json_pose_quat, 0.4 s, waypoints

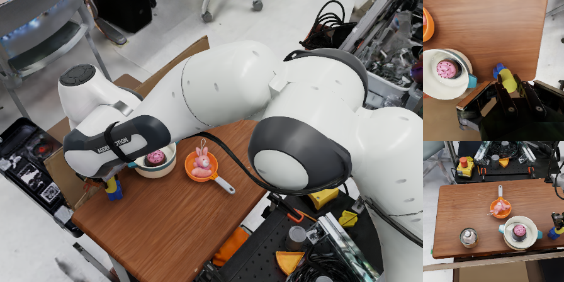R 655 183 85, -1 3 -100, -8 100 3, 30. Camera 89 405 954, 43 -44 -79, -72 -70 0
{"arm": {"position": [0.655, 0.183, 0.085], "rotation": [0.005, 0.039, -0.999, -0.016], "gripper": 0.030}}

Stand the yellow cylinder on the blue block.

{"arm": {"position": [0.658, 0.179, 0.087], "rotation": [0.000, 0.043, -0.999, 0.002], "gripper": 0.000}}
